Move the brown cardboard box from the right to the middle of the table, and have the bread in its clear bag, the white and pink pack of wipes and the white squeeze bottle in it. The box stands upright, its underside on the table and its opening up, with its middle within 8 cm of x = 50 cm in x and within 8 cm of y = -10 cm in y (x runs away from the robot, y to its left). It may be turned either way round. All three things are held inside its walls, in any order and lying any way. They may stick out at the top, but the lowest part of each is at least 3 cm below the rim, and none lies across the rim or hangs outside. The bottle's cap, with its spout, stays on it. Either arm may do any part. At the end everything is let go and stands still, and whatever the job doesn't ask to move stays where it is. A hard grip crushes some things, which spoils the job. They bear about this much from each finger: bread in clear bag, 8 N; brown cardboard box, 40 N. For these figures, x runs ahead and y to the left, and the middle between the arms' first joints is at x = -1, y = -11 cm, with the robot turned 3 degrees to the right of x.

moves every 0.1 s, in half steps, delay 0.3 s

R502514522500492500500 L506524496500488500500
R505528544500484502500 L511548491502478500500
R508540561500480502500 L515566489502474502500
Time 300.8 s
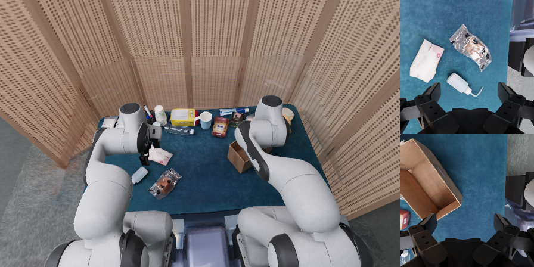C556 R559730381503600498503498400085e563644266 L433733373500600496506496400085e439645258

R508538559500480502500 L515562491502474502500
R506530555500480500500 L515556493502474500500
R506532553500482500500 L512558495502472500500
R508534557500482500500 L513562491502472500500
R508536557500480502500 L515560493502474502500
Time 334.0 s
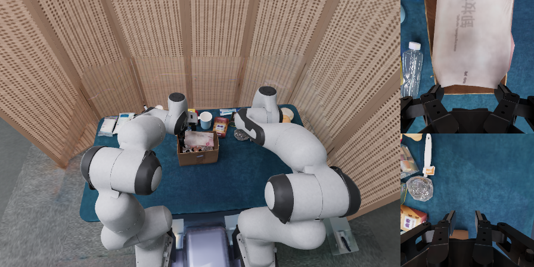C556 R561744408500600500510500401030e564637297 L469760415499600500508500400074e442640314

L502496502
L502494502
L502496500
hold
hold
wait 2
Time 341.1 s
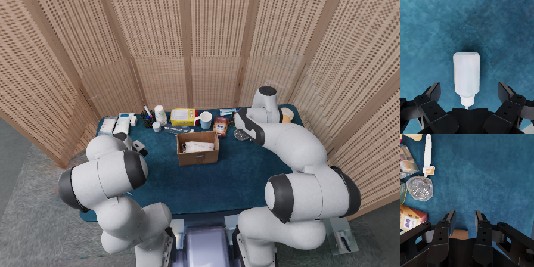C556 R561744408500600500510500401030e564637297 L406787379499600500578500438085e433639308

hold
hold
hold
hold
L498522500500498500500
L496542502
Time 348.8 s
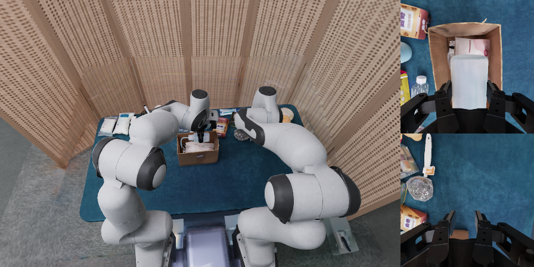C556 R561744408500600500510500401030e564637297 L495757417501600500502500400048e445642321

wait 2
L500524500500504502490
L500546500500506502490
L502562502
L502552504
L498530504
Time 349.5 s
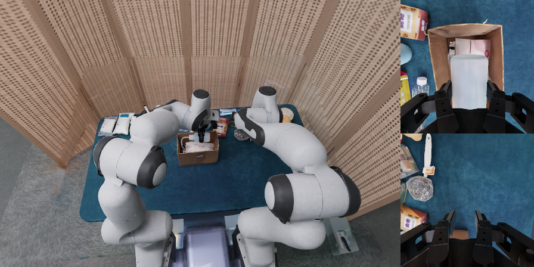C556 R561744408500600500510500401030e564637297 L495763417500600499500499400048e445644324

L500524502
L500524500
L500526500
L500520502
L500508502
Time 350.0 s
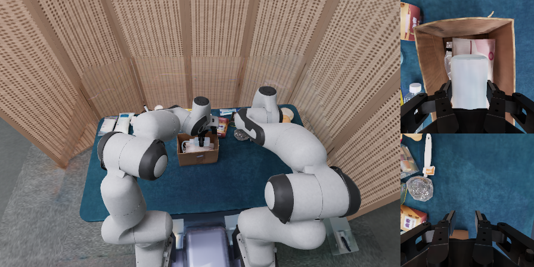C556 R561744408500600500510500401030e564637297 L495771417500600500499500400048e445646329

L500508500
L500512500
L500518502
L500518502
L500510502
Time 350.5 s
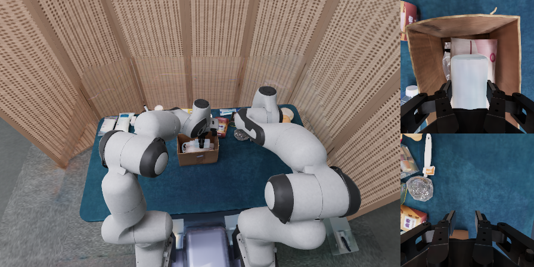C556 R561744408500600500510500401030e564637297 L495775417500600500499500400048e445647332

hold
hold
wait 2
L500500500502500500516
L500500500502500500516
L500500500500500500516
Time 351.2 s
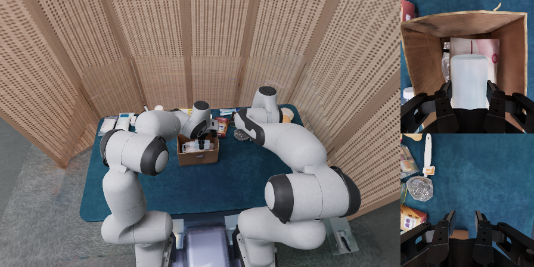C556 R561744408500600500510500401030e564637297 L495777417500600500499500400048e445648333

L500500500500500500511
hold
hold
hold
hold
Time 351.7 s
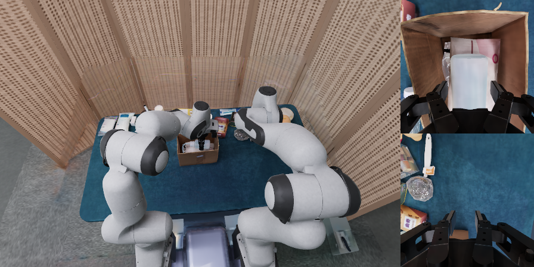C556 R561744408500600500510500401030e564637297 L495777417500600501499501400064e445647332

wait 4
L500472500
L500444500
L498420498498500500521
L498418496498500500521
L498414498498500500518
L498402498500500500510
L498392496
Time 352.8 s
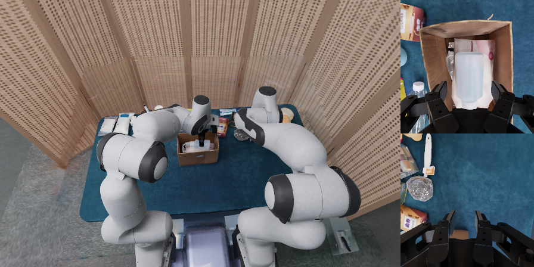C556 R561744408500600500510500401030e564637297 L496763417500600501500501400075e445644324

L500394496
L498444498
L498488500
L498516500
L502508504
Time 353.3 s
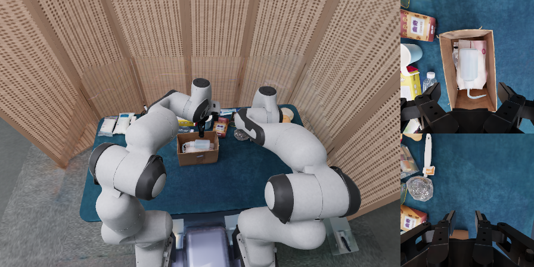C556 R561744408500600500510500401030e564637297 L496737417500600501500501400085e446640314

hold
hold
hold
hold
hold
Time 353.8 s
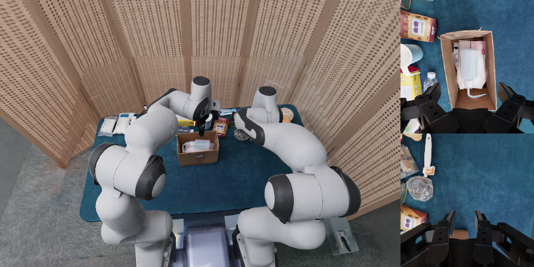C556 R561744408500600500510500400030e564637297 L495739417500600501500501400085e446640314

hold
hold
hold
hold
hold
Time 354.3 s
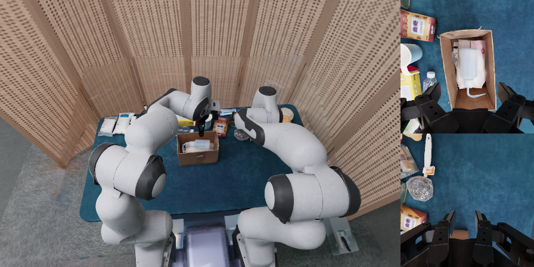C556 R561744408500600500510500400030e564637297 L495739417500600501500501400085e446640314

hold
hold
hold
hold
hold
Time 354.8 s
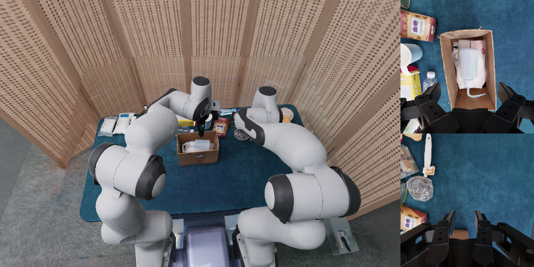C556 R561744408500600500510500400030e564637297 L495740417500600501500501400085e446640314

hold
hold
hold
hold
hold
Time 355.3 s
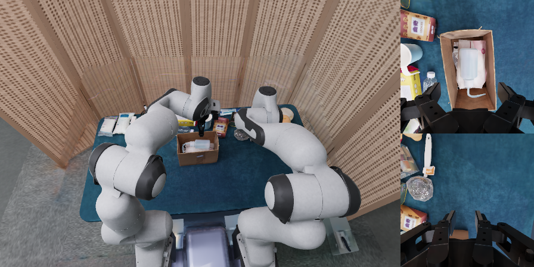C556 R561744408500600500510500400030e564637297 L495740417500600501500501400085e446640314

done
